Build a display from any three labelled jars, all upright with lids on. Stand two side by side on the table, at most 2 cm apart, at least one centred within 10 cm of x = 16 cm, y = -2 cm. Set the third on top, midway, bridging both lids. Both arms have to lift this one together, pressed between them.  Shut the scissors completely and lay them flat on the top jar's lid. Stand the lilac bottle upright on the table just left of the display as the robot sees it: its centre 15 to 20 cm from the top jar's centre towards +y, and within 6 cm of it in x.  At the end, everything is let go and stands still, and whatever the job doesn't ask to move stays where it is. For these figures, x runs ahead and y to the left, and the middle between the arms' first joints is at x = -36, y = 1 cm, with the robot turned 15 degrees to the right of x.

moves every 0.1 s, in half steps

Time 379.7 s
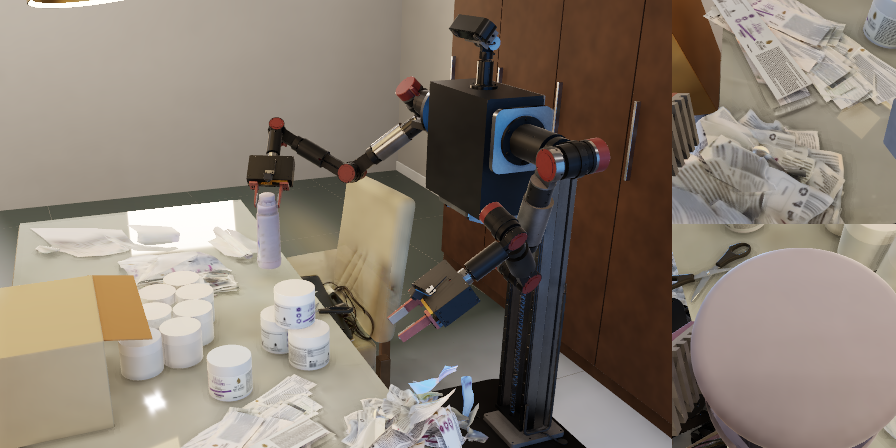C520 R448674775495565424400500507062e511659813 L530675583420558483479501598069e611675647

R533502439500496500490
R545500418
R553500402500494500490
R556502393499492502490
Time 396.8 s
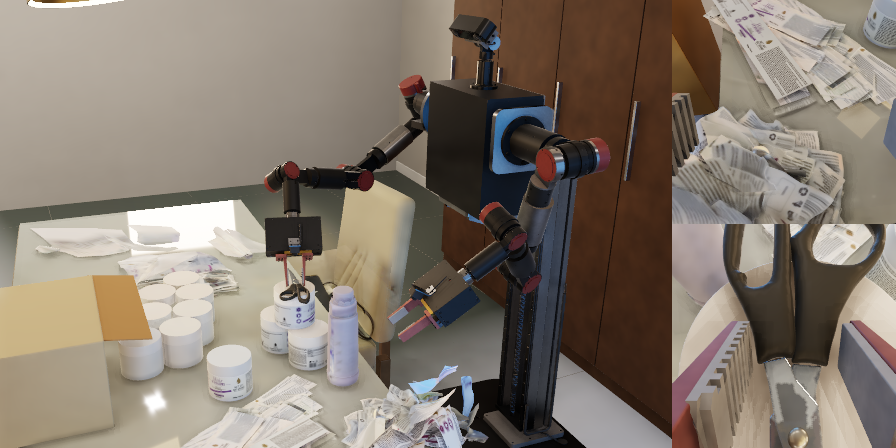C520 R475685659507576435401500490033e517646756 L530675583420558483479501598070e611675647

R500500500500500500495
R500500500500500500495
R500500500500500500506
hold
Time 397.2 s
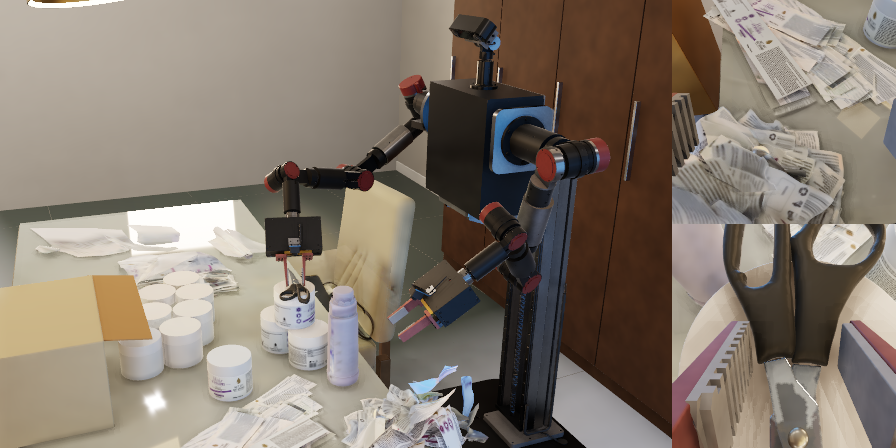C520 R475685659507576435401500490033e517646756 L530675583420558483479501598070e611675647

hold
R500500500500500500524
R500500500500500500524
R500500500500500500515
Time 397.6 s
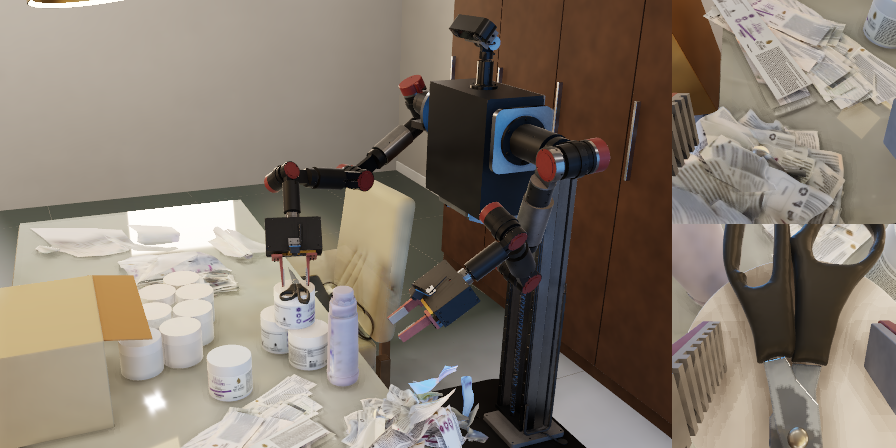C520 R475685659507576435401500490055e517646756 L530675583420558483479501598070e611675647

hold
hold
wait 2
R500484500
R500470500
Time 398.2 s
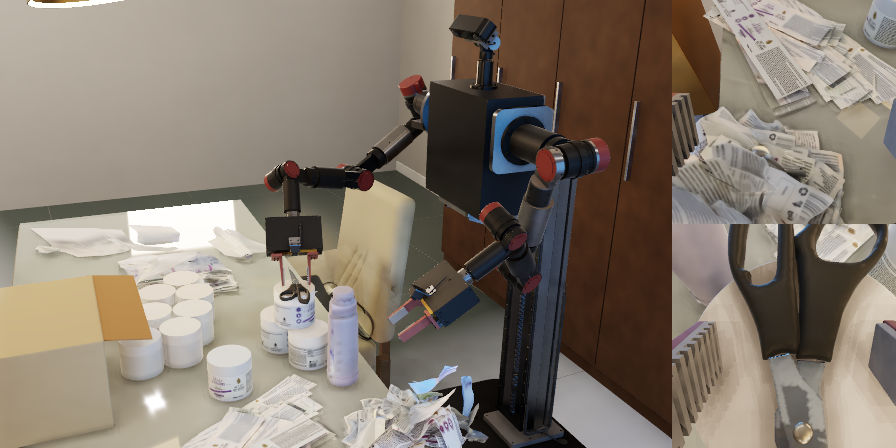C520 R475683659507576436401500490056e517646756 L530675583420558483479501598070e611675647

R499446504
R499428508
R493442555500498500514
R487460602500498500514
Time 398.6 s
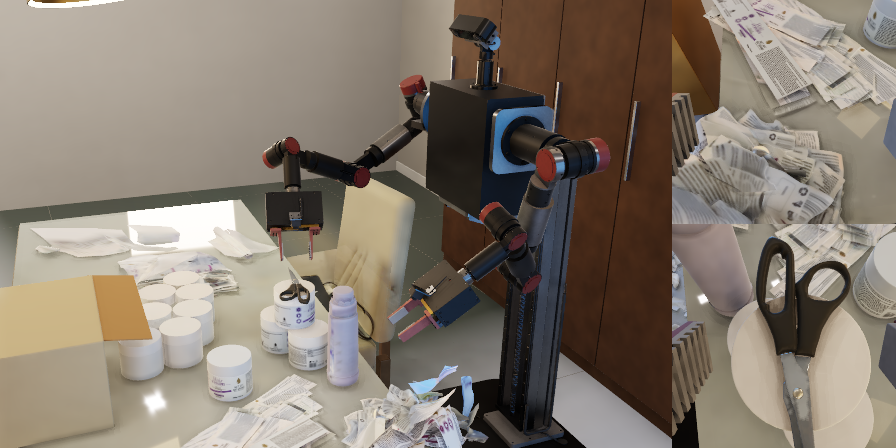C520 R475669666507576435401499488067e514645758 L530675583420558483479501598070e611675647

R482476621502502501506
R484482626e495538554
R486486616
R488488604
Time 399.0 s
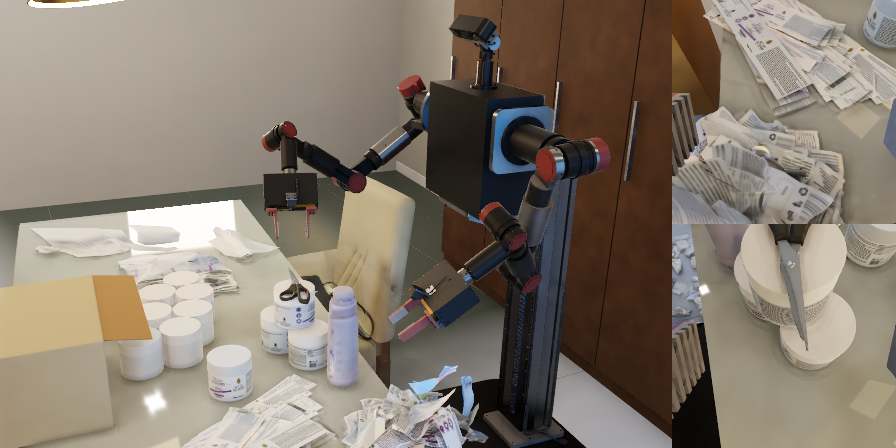C520 R472665692507576436401499489070e512652769 L530675583420558483479501598070e611675647

R490490573
R493494544
R497498520
R501500504
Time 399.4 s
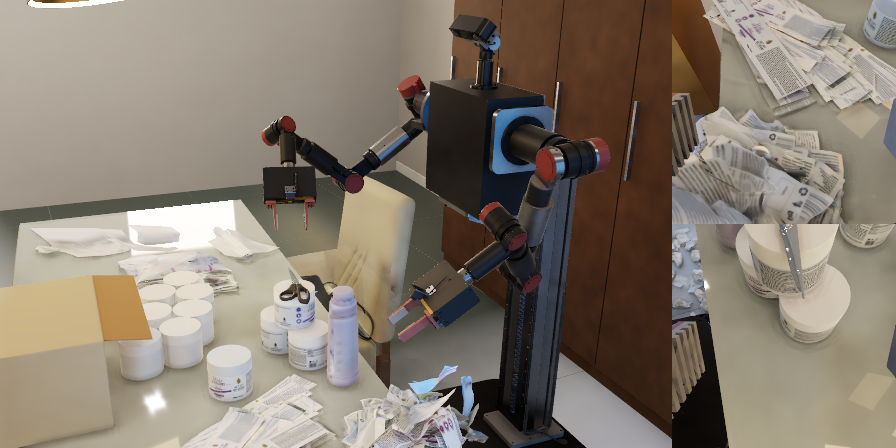C520 R470664701506577436401499489070e511653774 L530675583420558483479501598070e611675647

hold
hold
hold
hold
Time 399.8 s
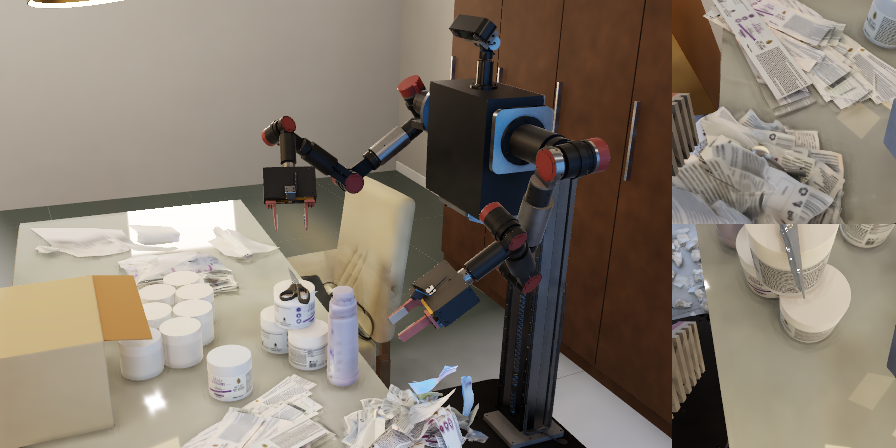C520 R470664701506577436401499489070e511653774 L530675583420558483479501598070e611675647

hold
hold
hold
hold
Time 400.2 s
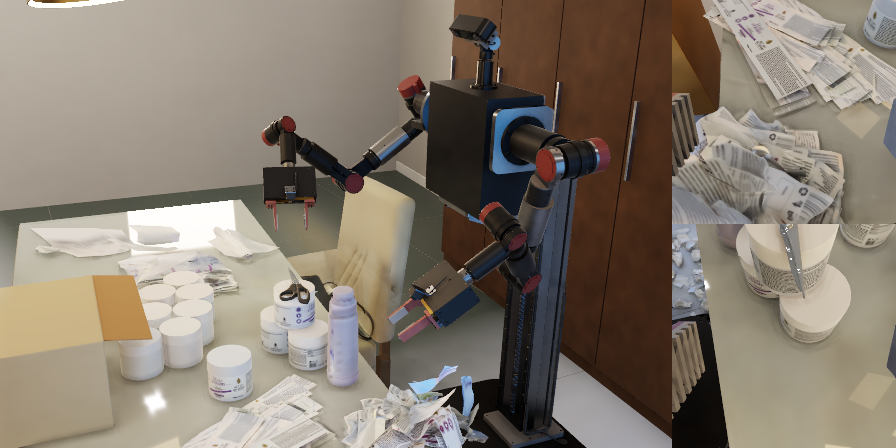C520 R470664701506577436401499489070e511653774 L530675583420558483479501598070e611675647

hold
hold
hold
hold
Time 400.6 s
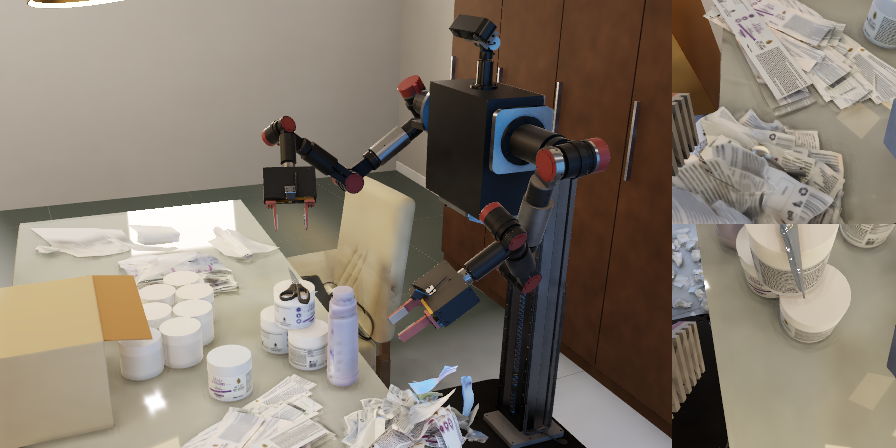C520 R470664701506577436401500489070e511653774 L530675583420558483479501598070e611675647

done
